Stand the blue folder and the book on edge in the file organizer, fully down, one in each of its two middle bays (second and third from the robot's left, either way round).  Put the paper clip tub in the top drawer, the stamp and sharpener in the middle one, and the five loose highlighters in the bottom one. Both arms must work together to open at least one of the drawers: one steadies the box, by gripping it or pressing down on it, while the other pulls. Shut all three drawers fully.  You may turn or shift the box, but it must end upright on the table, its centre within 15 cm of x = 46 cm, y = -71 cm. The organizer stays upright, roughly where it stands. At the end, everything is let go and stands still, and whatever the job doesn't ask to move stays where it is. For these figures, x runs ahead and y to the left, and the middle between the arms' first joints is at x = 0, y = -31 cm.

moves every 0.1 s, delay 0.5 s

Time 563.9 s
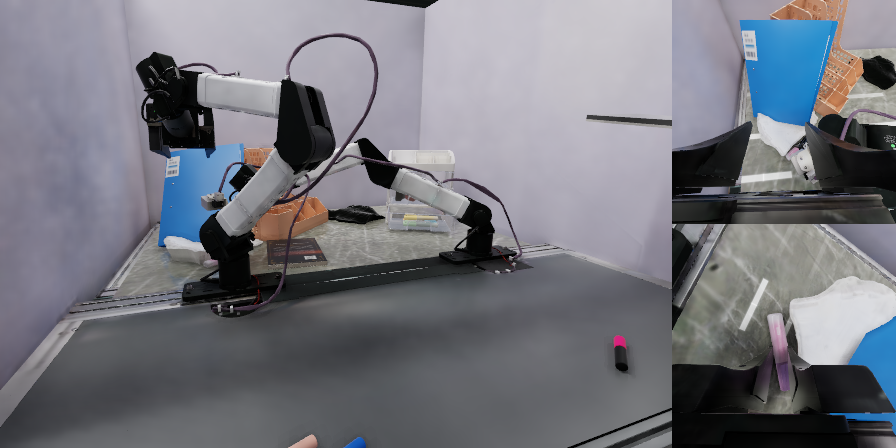C513 R426569455435563457433480572024 L410504462475530592597500526086

hold
R503491499
R506483498
R510475498
R514467498
R528457508
R538447517
R549443528501504503490
R551439537501508507490
R555446542502513509490
R556454543503515510490
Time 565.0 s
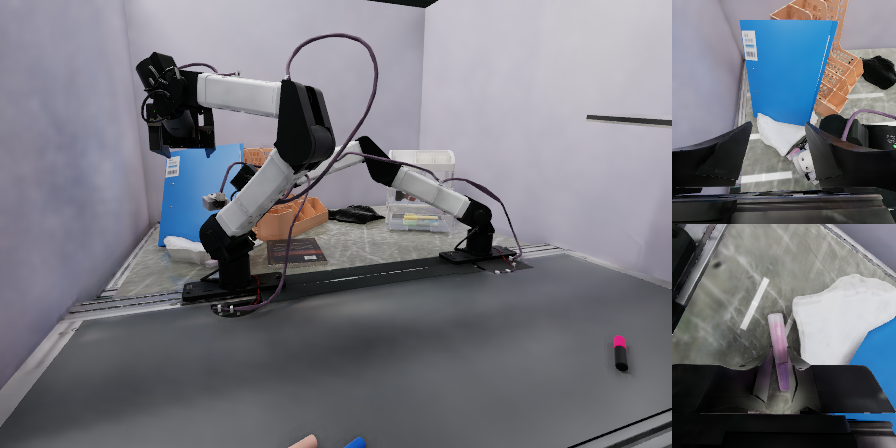C513 R428569454436564457433481572024 L410504462475530592597500526086

R557462543503518510490
R558467545503520509490
R558469547504522508490
R558469548504522508490
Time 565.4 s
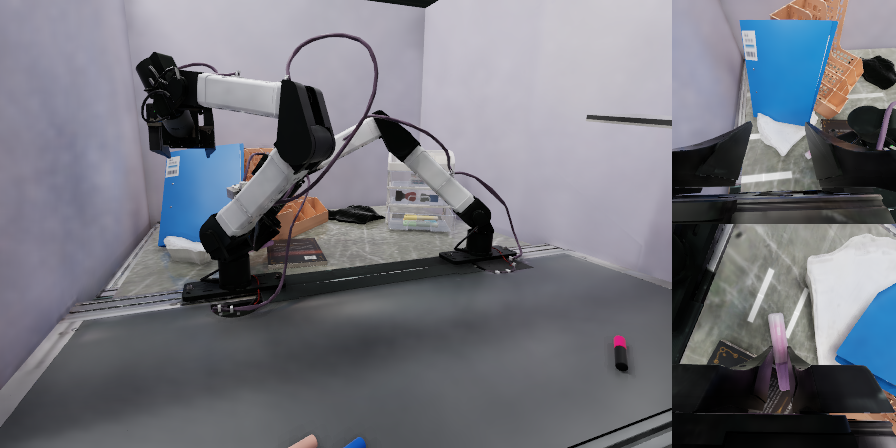C513 R446562462439568459435486574024 L410504462475530592597500526086

R560470548504522508490
R563473547504522507490
R565477547504522506490
R566480546504522505490
